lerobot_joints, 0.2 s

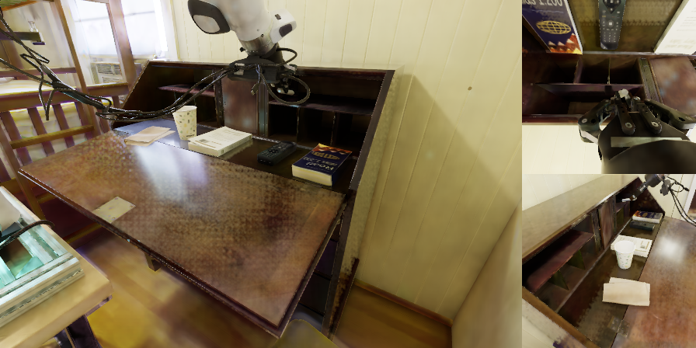R joints 15 29 -48 -108 89 144 -94, 678 -319 196, 71 1 -70, -3 100 -2, 19. Camera -11 -696 307, 74 49 -46, 55 -83 0
{"j1.pos": 15.4, "j2.pos": 29.4, "j3.pos": -48.5, "j4.pos": -108.2, "j5.pos": 89.1, "j6.pos": 144.0, "j7.pos": -94.3, "grip.pos": 22}

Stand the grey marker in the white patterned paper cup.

{"j1.pos": 28.0, "j2.pos": 18.9, "j3.pos": -56.8, "j4.pos": -117.5, "j5.pos": 66.3, "j6.pos": 147.7, "j7.pos": -75.6, "grip.pos": 1}
